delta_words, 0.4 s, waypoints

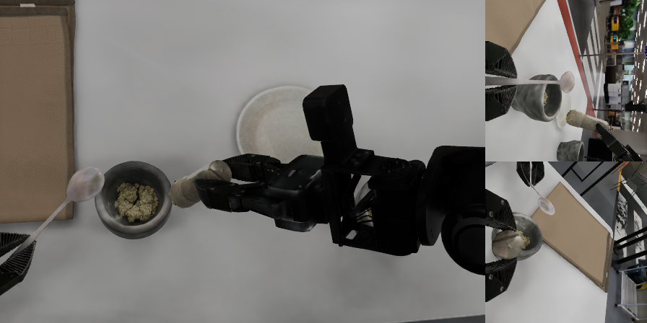R 45 733 267, -73 60 32, 62 40 68, 34. L -190 814 191, 70 26 66, 69 -2 -73, 9. Camera 915, 11 92 37, 99 -12 0

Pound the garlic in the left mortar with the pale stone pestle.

R right 82 down 37 near 50 tipaway 15 cw 8 tipright 2 close 34 L left 29 up 36 away 66 tipaway 1 close 9
